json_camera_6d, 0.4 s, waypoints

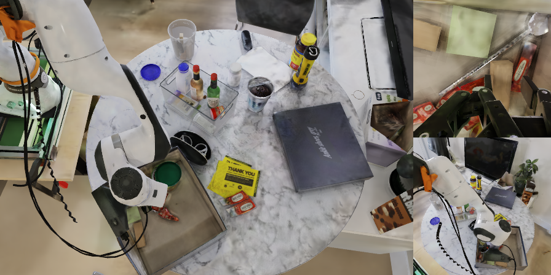R -223 190 958, -15 27 95, -54 -83 15, 41. Camera 974, 0 -45 -89
{"arm": {"position": [-0.223, 0.190, 0.958], "rotation": [-0.829, 0.492, -0.264, -0.539, -0.829, 0.149], "gripper": 0.041}}

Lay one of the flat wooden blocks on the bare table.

{"arm": {"position": [-0.228, 0.198, 0.970], "rotation": [-0.824, 0.497, -0.273, -0.548, -0.821, 0.161], "gripper": 0.040}}
